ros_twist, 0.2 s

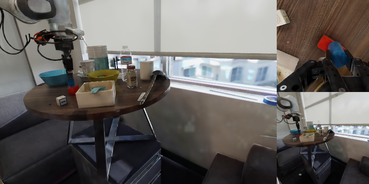R 431 45 87, -2 4 -100, 40 91 3, 29. Camera 66 -596 240, 76 54 -36, 56 -83 -5

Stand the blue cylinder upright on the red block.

twist: {linear: {x: -0.003, y: -0.002, z: 0.005}, angular: {x: -0.01, y: -0.01, z: 0.00}}
gripper: {position: 0.000}
